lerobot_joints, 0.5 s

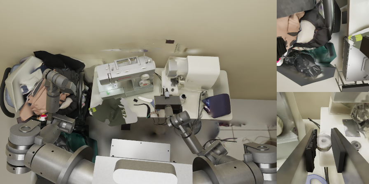R joints 109 -90 -116 -92 -33 66 37, 501 -130 184, 86 8 -50, 9 -100 0, 18. L joints 57 74 -86 -107 -15 140 -20, 414 518 206, 1 -2 -100, -5 -100 2, 96. Camera 3 23 1458, 34 2 -94, 8 -100 1
{"right_j1.pos": 109.3, "right_j2.pos": -90.4, "right_j3.pos": -116.1, "right_j4.pos": -92.5, "right_j5.pos": -32.6, "right_j6.pos": 65.7, "right_j7.pos": 37.4, "right_grip.pos": 18, "left_j1.pos": 57.0, "left_j2.pos": 73.8, "left_j3.pos": -86.2, "left_j4.pos": -107.2, "left_j5.pos": -15.1, "left_j6.pos": 140.1, "left_j7.pos": -20.3, "left_grip.pos": 100}

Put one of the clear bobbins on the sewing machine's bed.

{"right_j1.pos": 108.8, "right_j2.pos": -90.9, "right_j3.pos": -116.2, "right_j4.pos": -94.5, "right_j5.pos": -32.9, "right_j6.pos": 67.2, "right_j7.pos": 36.3, "right_grip.pos": 15, "left_j1.pos": 57.0, "left_j2.pos": 73.8, "left_j3.pos": -86.2, "left_j4.pos": -107.2, "left_j5.pos": -15.1, "left_j6.pos": 140.1, "left_j7.pos": -20.3, "left_grip.pos": 100}
